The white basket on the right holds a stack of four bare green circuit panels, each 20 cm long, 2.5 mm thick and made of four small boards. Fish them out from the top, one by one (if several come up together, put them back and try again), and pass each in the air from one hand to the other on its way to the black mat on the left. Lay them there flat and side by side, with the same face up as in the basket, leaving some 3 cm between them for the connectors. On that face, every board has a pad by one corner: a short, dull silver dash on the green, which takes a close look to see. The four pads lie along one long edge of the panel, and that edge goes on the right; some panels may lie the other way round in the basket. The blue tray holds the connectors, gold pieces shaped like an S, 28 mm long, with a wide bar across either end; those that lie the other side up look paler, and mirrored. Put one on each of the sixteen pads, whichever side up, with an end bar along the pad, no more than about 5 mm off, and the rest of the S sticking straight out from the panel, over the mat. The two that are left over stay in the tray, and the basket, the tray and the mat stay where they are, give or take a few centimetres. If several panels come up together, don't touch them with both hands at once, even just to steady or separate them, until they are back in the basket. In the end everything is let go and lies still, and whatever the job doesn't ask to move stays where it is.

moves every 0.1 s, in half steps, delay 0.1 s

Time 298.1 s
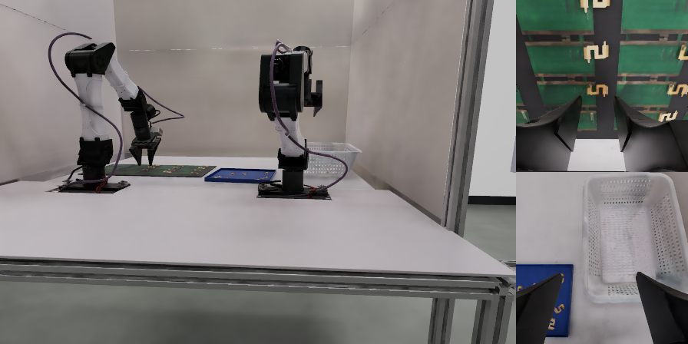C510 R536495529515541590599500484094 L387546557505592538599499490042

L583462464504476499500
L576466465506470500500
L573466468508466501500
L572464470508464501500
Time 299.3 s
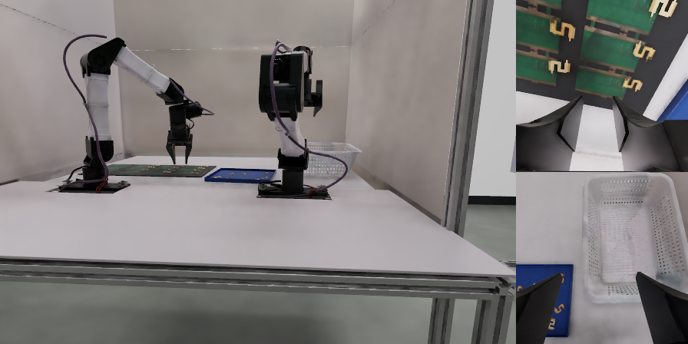C510 R536495529515541590599500484094 L427542537496592538599498515040

L565484466506464506500
L565486466506464506500
L564488463506466506500
L562490463506466506500
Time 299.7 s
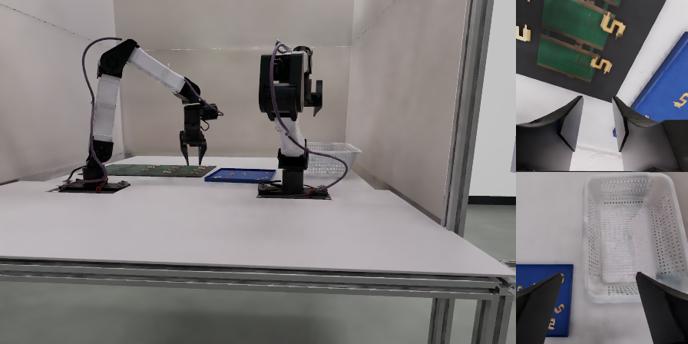C510 R536495529515541590599500484094 L441542531492592537596498527040

L560490462506468506500
L554494466507470509500
L542496470507472509500
L530498476507476509500
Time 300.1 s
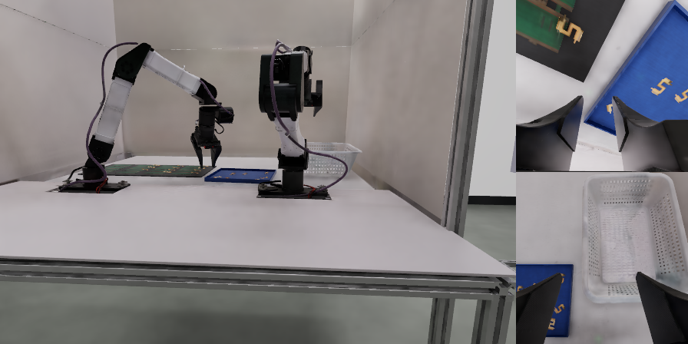C510 R536495529515541590599500484094 L454543524488593536592497538040

L517496483507480509500
L513492488507484509500
L507488492507488509500
L505488493507490509500
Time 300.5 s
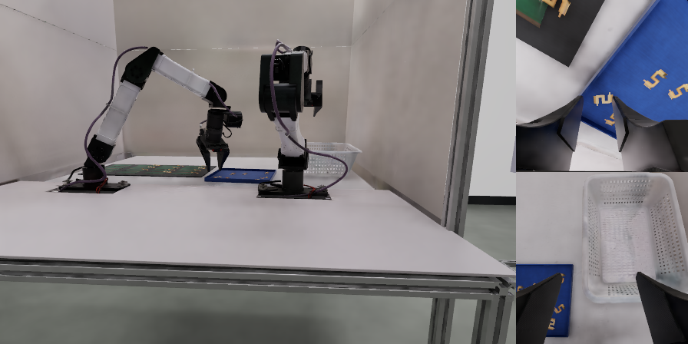C510 R536495529515541590599500484094 L460545521484592535589498546040

L500490494506492508500
L499490496506494508500
L502492494506494508500
L503492492506496508500
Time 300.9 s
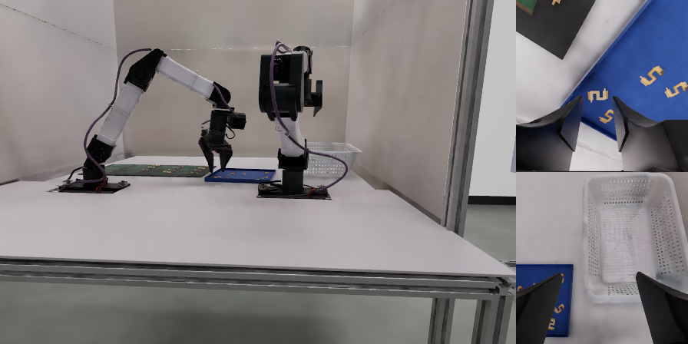C510 R536495529515541590599500484094 L462546520483592534587498549040

L501492492506496508500
L496490494506498508500
L492486499506498508500
L489484500506498508500
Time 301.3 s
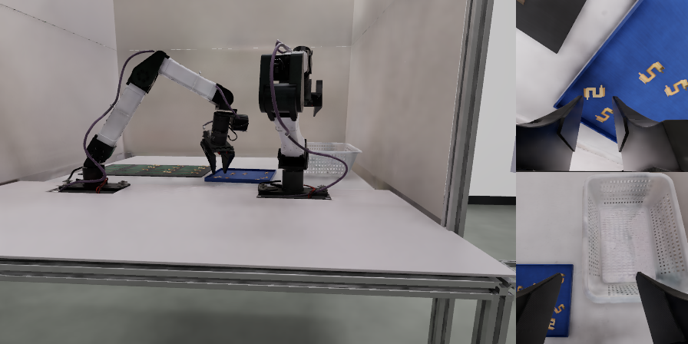C510 R536495529515541590599500484094 L464547519482592534586498550040

L489484500506498508500
L487486500506500508500
L489486500506500508500
L489486502504500508500
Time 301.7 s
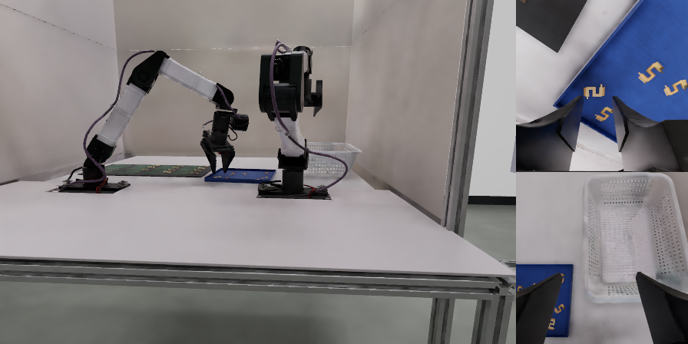C510 R536495529515541590599500484094 L464547519482592535586498551040

L490490503504500506500
L490496503
L493500502
hold
